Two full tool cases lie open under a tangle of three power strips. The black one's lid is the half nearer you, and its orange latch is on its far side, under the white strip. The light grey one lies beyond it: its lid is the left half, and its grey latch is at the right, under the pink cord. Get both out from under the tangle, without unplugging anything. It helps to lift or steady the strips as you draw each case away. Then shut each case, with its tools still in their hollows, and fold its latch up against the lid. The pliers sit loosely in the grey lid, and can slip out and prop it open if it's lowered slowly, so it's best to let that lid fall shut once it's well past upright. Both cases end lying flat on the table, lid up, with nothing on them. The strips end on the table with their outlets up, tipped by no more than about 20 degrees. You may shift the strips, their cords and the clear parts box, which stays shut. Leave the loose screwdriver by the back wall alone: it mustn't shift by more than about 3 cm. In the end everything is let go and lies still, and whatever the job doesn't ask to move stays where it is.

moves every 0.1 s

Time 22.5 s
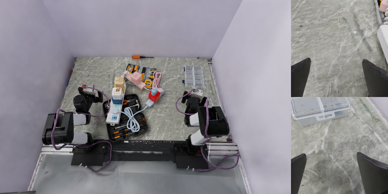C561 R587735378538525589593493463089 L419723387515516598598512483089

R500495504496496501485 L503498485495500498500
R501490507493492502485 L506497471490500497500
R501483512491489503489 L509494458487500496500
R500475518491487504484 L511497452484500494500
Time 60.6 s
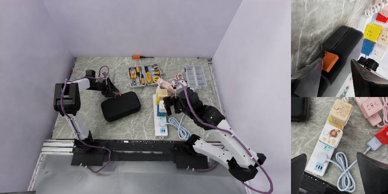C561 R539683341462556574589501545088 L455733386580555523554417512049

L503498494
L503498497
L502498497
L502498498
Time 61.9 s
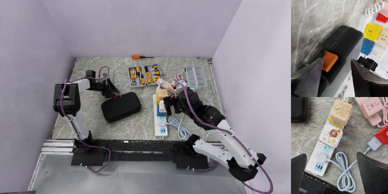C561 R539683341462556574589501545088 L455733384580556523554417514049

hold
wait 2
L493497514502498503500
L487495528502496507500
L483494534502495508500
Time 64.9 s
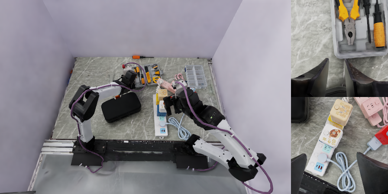C561 R539683341462556574589501545088 L475732405498564577600496506027

L490498525512490509500
L491496525512490508500
L491495525513490508500
L491495525512490508500
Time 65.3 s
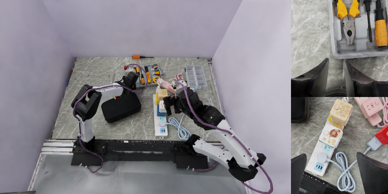C561 R539683341462556574589501545088 L476735405496563577600499506027

L490493524512490507500
L488491524512490507500
L486489525512489506500
L486489524512489506500
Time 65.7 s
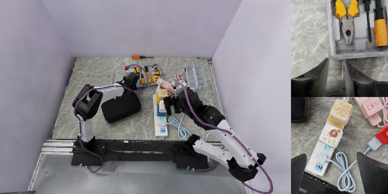C561 R539683341462556574589501545088 L476736405496563578600500506027

L487489524512490506500
L487490523511490506500
L487490521510490506500
L486490516509491505500
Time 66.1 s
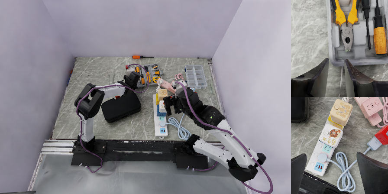C561 R539683341462556574589501545088 L477735409493559580600501508027

L486490511507492504500
L487492507505494504500
L489495503503495503500
L492498501501497502500
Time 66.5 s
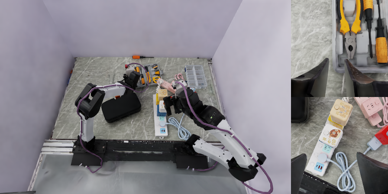C561 R539683341462556574589501545088 L475733411487554583599503513027

L495500500
L497501499
hold
hold
hold
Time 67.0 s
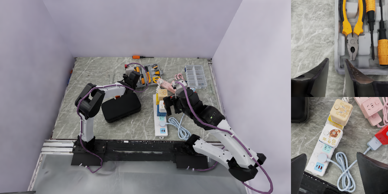C561 R539683341462556574589501545088 L474733411486554583599504514027

hold
L500501498
L501501498
L501501498
L501501498
L501501498
L502506502501499499500
L503510505502498499500
L503517505502498498500
L503524505502498499500
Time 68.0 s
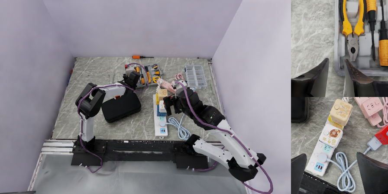C561 R539683341462556574589501545088 L474734412486554583599504514027

L501528502501498499500
L499529499500498500500
L498526497
L498519497
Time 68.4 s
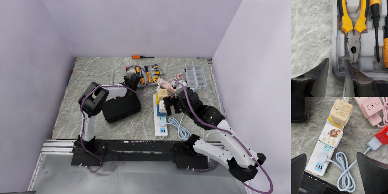C561 R539683341462556574589501545088 L474740412486554583599504514027

L498514497
L498510498
L498510497
L498510497500498500473
